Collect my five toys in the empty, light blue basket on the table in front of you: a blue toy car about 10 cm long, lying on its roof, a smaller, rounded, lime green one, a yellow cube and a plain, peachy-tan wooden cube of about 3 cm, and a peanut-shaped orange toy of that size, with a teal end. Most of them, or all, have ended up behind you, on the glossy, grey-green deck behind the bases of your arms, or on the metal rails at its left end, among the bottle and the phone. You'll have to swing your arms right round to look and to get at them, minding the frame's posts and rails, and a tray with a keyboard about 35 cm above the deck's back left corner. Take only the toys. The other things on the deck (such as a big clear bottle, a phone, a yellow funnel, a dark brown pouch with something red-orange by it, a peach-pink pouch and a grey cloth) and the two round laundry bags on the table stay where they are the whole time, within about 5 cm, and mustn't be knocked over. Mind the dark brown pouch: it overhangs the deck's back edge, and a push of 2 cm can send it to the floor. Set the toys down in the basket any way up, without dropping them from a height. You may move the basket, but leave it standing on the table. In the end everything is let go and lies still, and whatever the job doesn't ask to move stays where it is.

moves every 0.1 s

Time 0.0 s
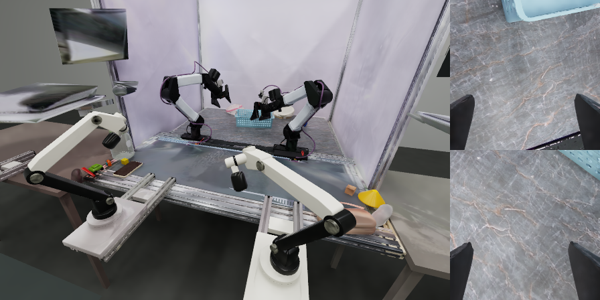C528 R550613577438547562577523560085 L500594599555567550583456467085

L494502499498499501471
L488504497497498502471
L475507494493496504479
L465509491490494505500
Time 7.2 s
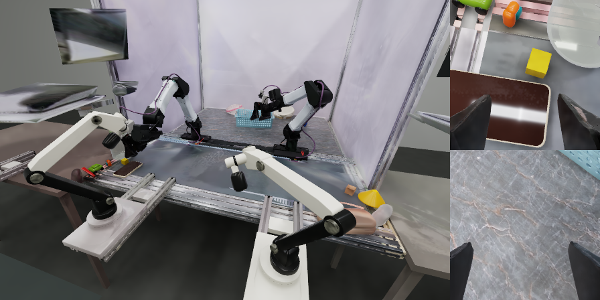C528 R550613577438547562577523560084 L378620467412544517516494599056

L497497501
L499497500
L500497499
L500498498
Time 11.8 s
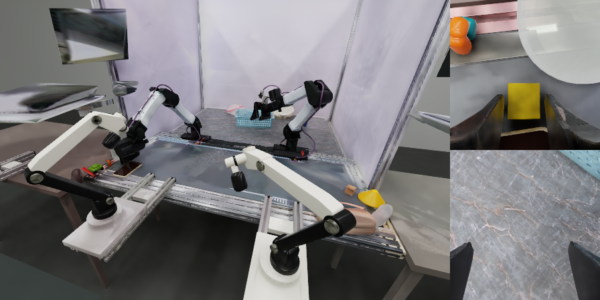C528 R550613577438547562577523560084 L366636475425552540544494590029

L500499500500500501466
L500499500500500500477
L500499500500500500477
L500500500500499500477
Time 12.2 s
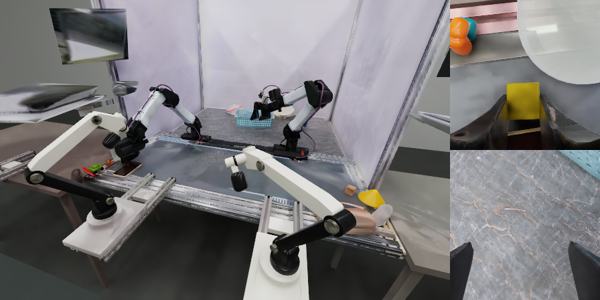C528 R550613577438547562577523560084 L366636475425552540544494590024

R503501498498501500483 L503495500501500500490
R507503497497502500483 L506490501502500499490
R515506493493505500487 L513479501
R521507490490507500500 L517468501501500498490
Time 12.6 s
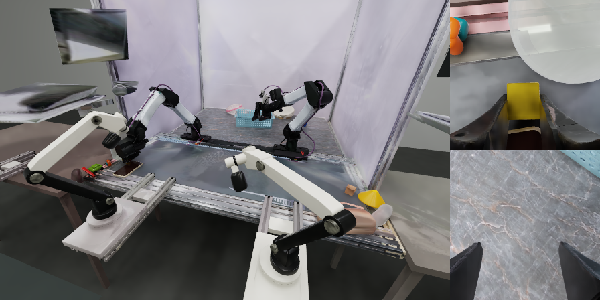C528 R553613577440549563579524557068 L367635476426552543545491589024

R526509485486509501500 L523460504496500496490
R529512481483510502500 L528454507491500495490
R531511479481511504500 L531453516488501493490
R531509478481512505500 L533460525488501491490
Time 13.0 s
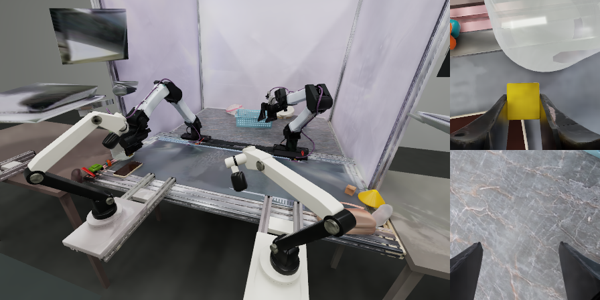C528 R563615574448556565586530542068 L373624479429557540545494589024

R530507477482513506500 L534473532490501489490
R528505476482513506500 L533484536492501487490
R527502476483513507500 L530490538493502487490
R526501476483513507500 L527490539492502487490
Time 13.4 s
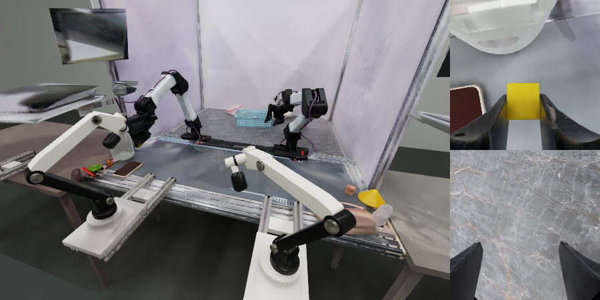C528 R575618569458564564590538522068 L382619490436567537547496588024

R525498477485514507500 L525490541492503488490
R524495478486514507500 L525490541492502488490
R523495477487514507500 L524490539492501489490
R523495477487514507500 L525492539493500488490
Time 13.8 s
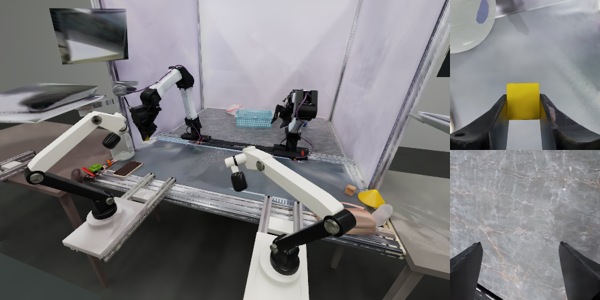C528 R585619564467571563590544497068 L388616503444576534551499586024

R522496476488513506500 L525493540493500488490
R521496475488513506500 L525494540493500488490
R521495475489512506500 L527496540493500488490
R520495476489512506500 L528496540493500488490
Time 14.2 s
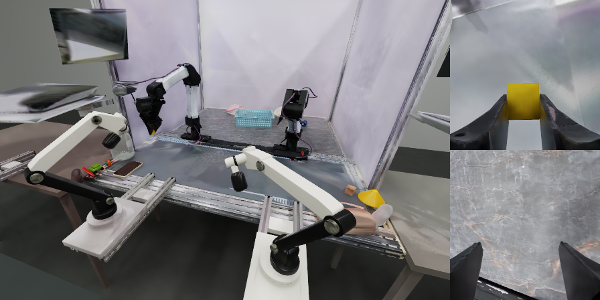C528 R595619558478577560585545474068 L393613516452583530554501584024

R519495476490512505500 L529498539494499488490
R518495476490512505500 L529499539494499488490
R518496475490513506500 L529500539494499489490
R519495475491513506500 L529501539494500489490
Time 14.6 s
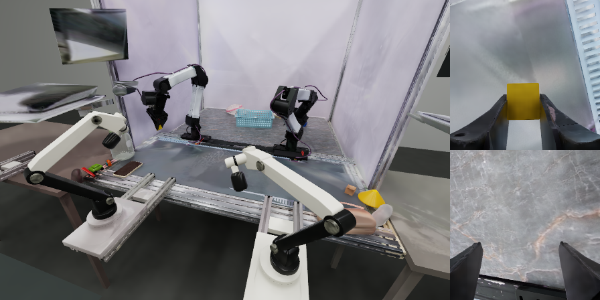C528 R604619551487582556577544454068 L400611529460588526559502581024

R519496475491513506500 L529501539494500489490
R518496474491513505500 L529501538495500489490
R517496473491513505500 L530502537495500488490
R517496471491513504500 L530503536495500488490
